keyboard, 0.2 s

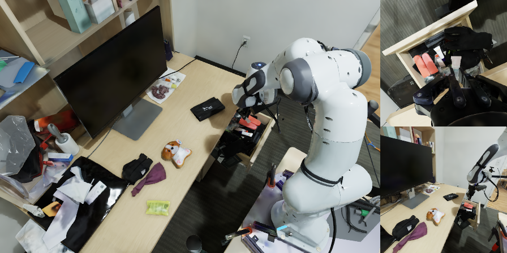R 292 1025 770, 2 100 -3, -85 0 -53, 16. Camera 1056, 0 82 57, 100 0 0

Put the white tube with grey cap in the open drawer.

> d4 f29 w1 q8 x15
